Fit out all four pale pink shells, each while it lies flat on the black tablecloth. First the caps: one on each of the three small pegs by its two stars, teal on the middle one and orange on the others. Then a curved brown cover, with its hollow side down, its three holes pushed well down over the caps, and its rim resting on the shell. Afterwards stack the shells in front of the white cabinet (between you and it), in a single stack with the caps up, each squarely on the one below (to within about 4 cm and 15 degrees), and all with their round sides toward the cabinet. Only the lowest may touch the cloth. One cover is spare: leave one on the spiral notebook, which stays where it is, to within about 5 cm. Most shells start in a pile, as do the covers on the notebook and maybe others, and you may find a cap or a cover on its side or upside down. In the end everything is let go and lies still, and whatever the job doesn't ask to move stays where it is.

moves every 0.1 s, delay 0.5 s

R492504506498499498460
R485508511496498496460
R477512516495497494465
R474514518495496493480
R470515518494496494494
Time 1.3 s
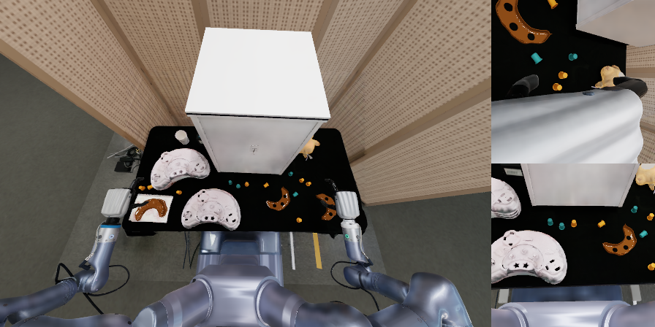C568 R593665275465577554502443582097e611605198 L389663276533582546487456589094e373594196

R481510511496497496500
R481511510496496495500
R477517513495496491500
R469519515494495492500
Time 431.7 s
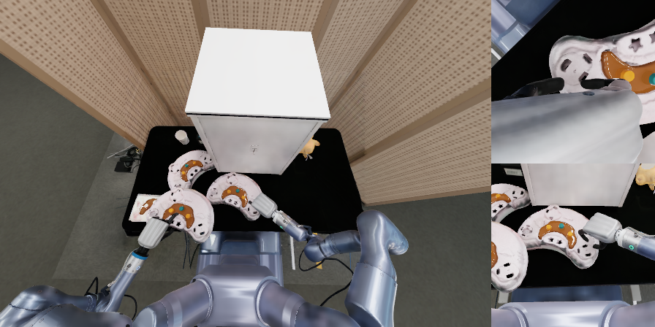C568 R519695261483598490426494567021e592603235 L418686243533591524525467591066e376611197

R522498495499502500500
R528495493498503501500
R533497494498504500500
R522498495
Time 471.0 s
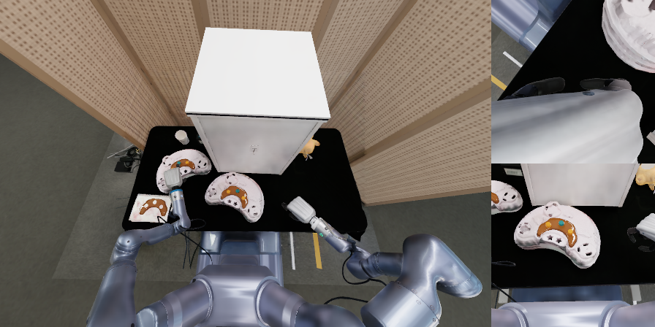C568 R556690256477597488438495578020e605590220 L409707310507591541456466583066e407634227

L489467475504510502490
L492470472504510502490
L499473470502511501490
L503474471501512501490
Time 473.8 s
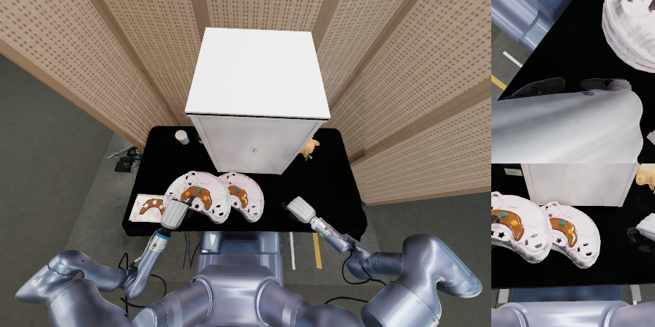C568 R556690256477597488438495578020e605590220 L441678262534589531524460588066e383615215

L532500501500504500490
L529499500500503499490
L527499502500502499490
L533500503500503499490
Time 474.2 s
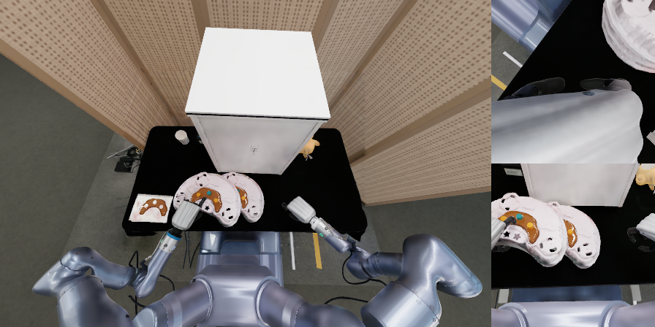C568 R556690256477597488438495578020e605590220 L453678261536589529529460587066e386619217

L529499502500503499490
L525502503
L524504504499501499490
L523504503
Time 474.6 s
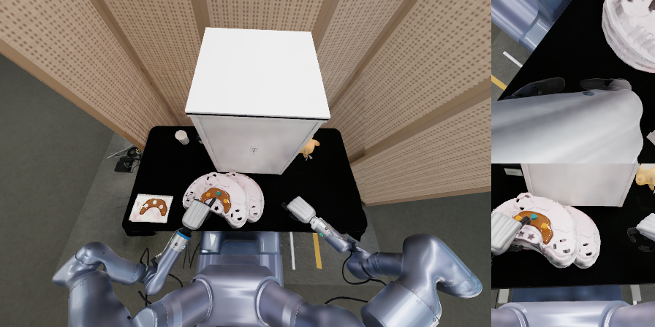C568 R556690256477597488438495578020e605590220 L464678261537589528532460586066e390624220

L513502503
L509504503
L508507504
L508508503
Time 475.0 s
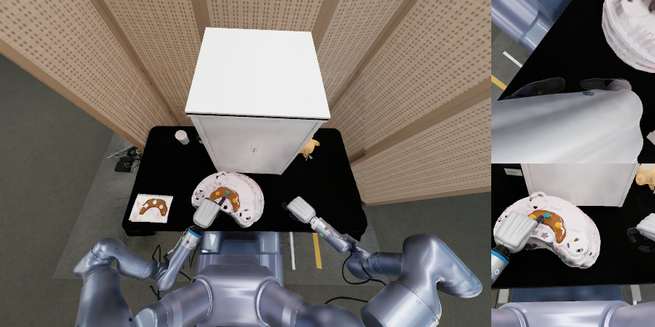C568 R556690256477597488438495578020e605590220 L474679262538589527534460585066e396628222

L507506503500501500490
L506505503
L504502502
L503503501
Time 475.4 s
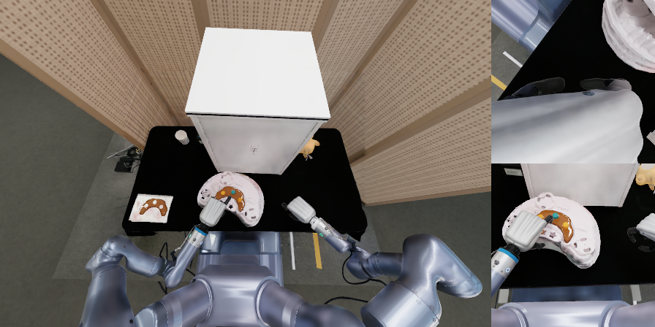C568 R556690256477597488438495578020e605590220 L479681263538589526534460585066e399631223

L503505502
L503506502
L502503501
hold
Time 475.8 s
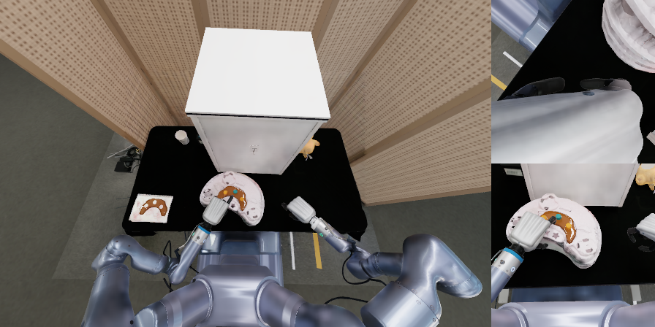C568 R556690256477597488438495578020e605590220 L481684264538589526535460585066e401633223

hold
hold
hold
hold
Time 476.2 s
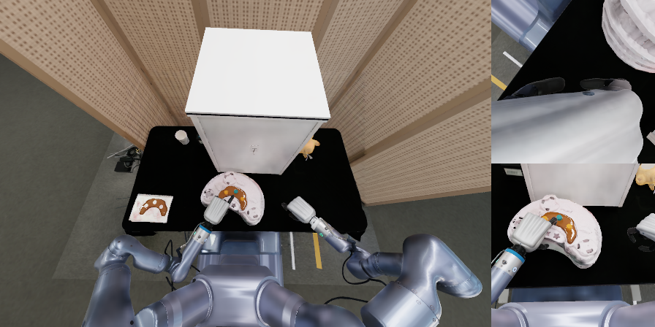C568 R556690256477597488438495578020e605590220 L482686265538589526535460585066e402634223

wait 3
L500503500501500499490
L500506501
L499508500
L499508500
L499507499
L499507500
L500508500
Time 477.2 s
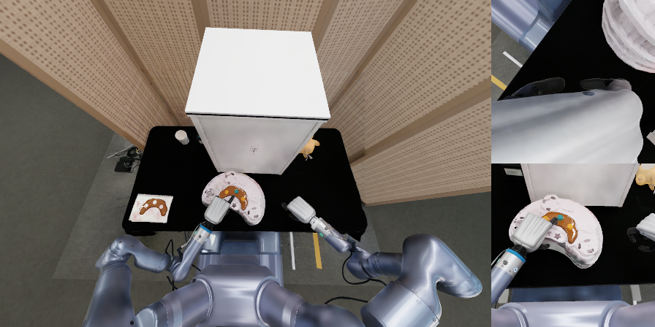C568 R556690256477597488438495578020e605590220 L483687265539588526535459584066e403634223

L499506499
L499503499
hold
hold
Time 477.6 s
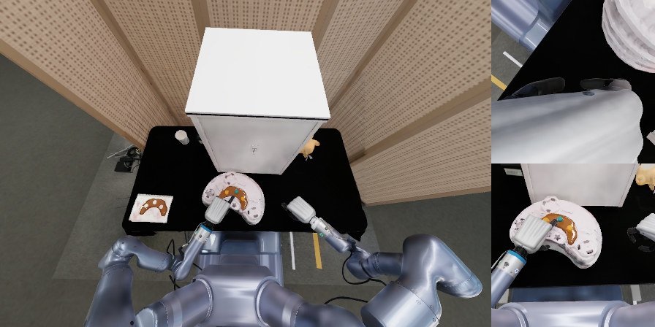C568 R556690256477597488438495578020e605590220 L482689265539588527535459584066e404636222

hold
L500502501
L501502503
L501502503
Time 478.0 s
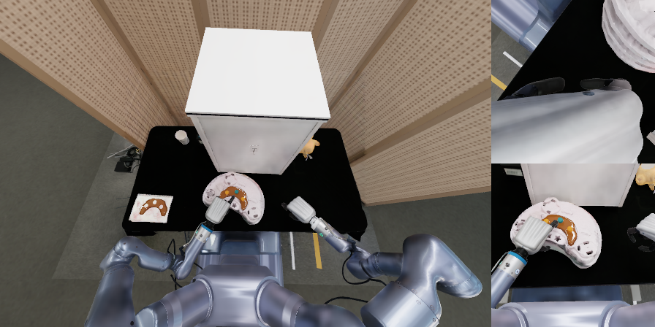C568 R556690256477597488438495578020e605590220 L483691266539588527535459584066e404636222

L501502502
L500502501
hold
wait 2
R500500500500500500540 L500500501500500500515
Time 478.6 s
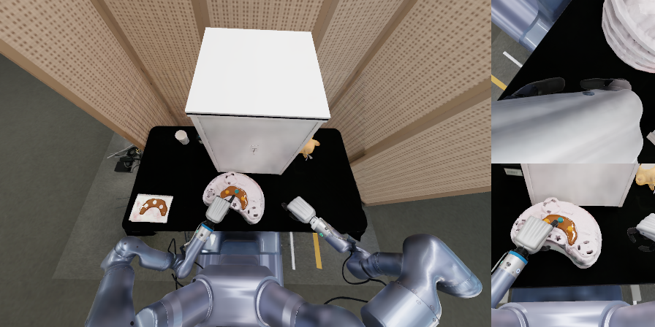C568 R556690256477597488438495578020e605590220 L483692266539588526535459584066e405637222

R500500500500500500540 L500500501500500500515
R500500500500500500522 L500500501500500500511
R500500500500500500509
R500500500500500500505
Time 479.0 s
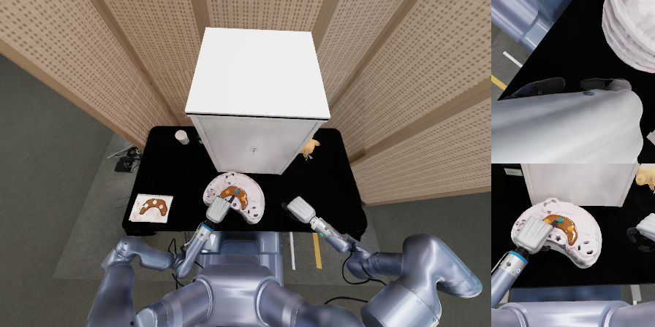C568 R556690256477597488438495578020e605590220 L483692266540588526535459584066e405637222

hold
hold
hold
L499488499
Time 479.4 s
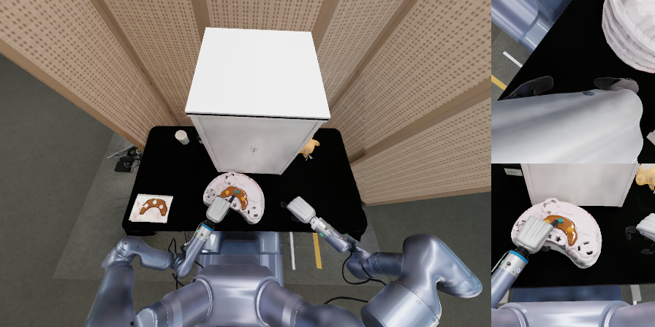C568 R556690256477597488438495578055e605590220 L483692267540588527535459584070e405637222

L499474498
L498478500
L496489501
L484492504497500500500
L474489508494500499500
L466492507494499501500
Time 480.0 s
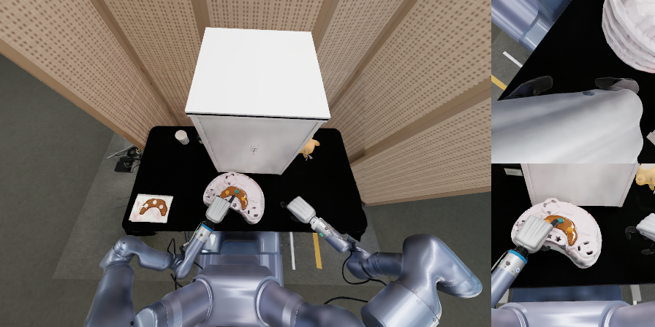C568 R556690256477597488438495578056e605590220 L483689266539588526535459584070e404635223

L465494502495500501500
L467497499496500501500
L466498498497500502500
L465498495497500501500
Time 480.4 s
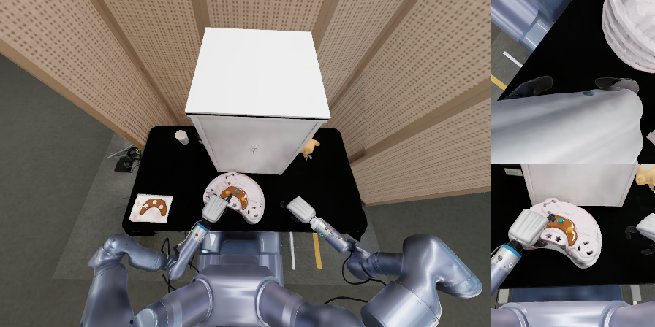C568 R556690256477597488438495578056e605590220 L479683267541588523535462586070e399629225

L466498495498499502500
L467498494
L466497492498500501500
L466497493
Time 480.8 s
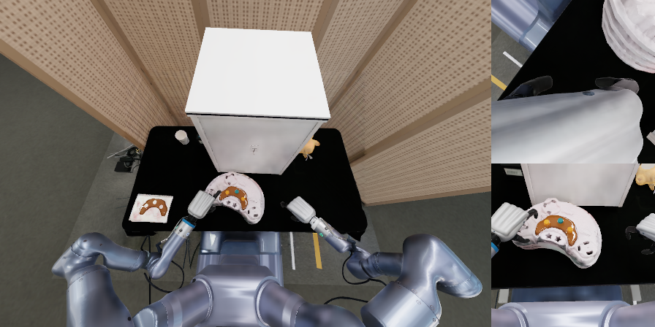C568 R556690256477597488438495578056e605590220 L465681268541590517534468588070e390616226

L466497493
L467497491499500501500
L470498492
L481498495
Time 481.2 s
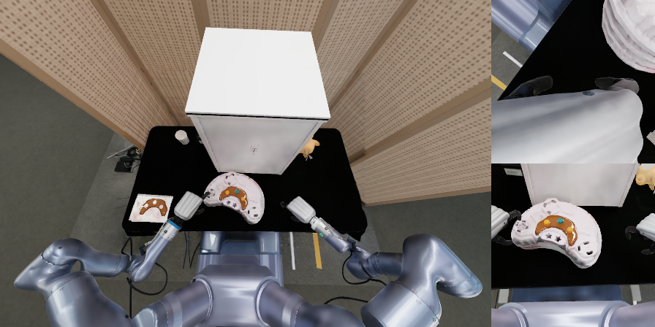C568 R556690256477597488438495578056e605590220 L452679266540591514534471589070e384607223

L485498495
L486498494500501501500
L485499495
L488498496
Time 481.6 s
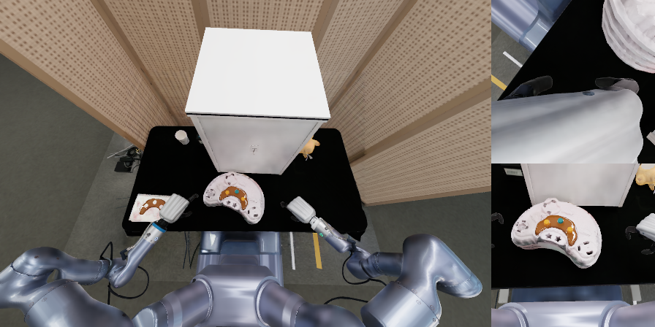C568 R556690256477597488438495578056e605590220 L439678263539591512535473590070e381599219

L490499497
L492499497
L492499497
L492499497
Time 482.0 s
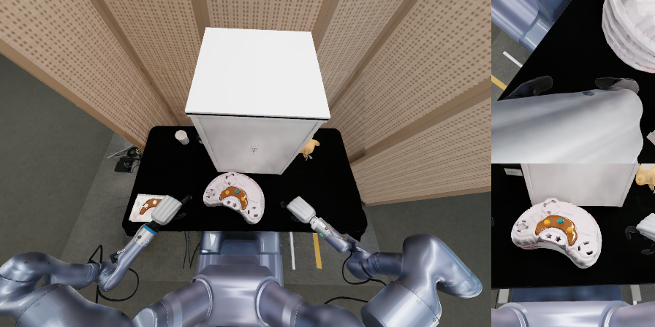C568 R556690256477597488438495578056e605590220 L433678261538592511536474590070e379596217

L492499497
L495499497
L498500498
hold
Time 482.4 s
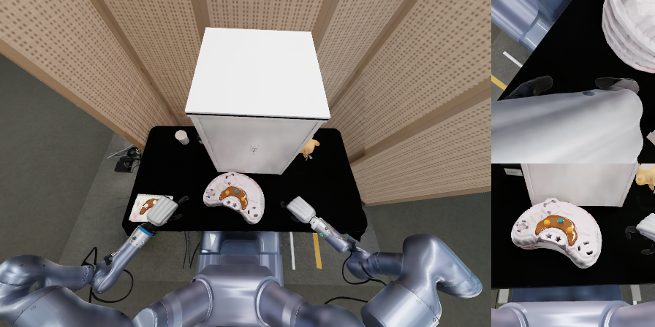C568 R556690256477597488438495578056e605590220 L429677260538592511536474590070e379595216

hold
hold
hold
hold
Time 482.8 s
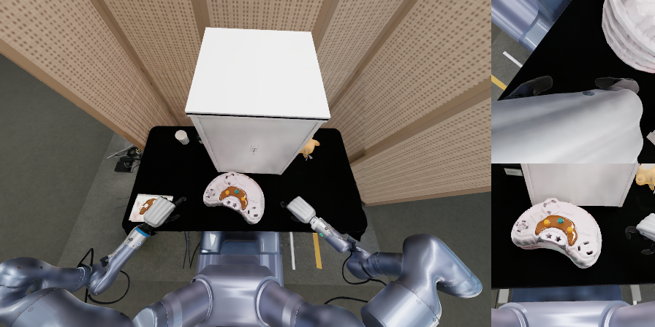C568 R556690256477597488438495578056e605590220 L427677259538592512536474590070e378594215

hold
hold
hold
hold
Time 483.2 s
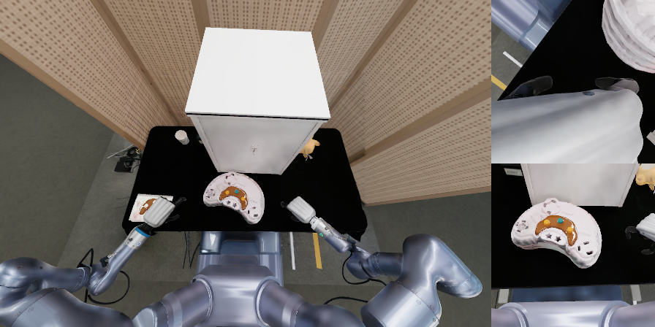C568 R556690256477597488438495578056e605590220 L427677259538592512536474590070e378594215

hold
hold
hold
hold
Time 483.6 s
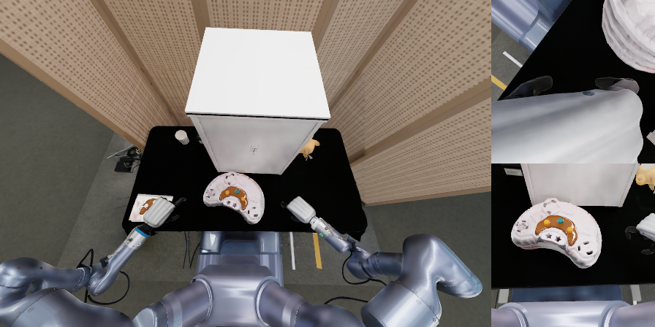C568 R556690256477597488438495578057e605590220 L427677259538592512536474590070e378594215

done
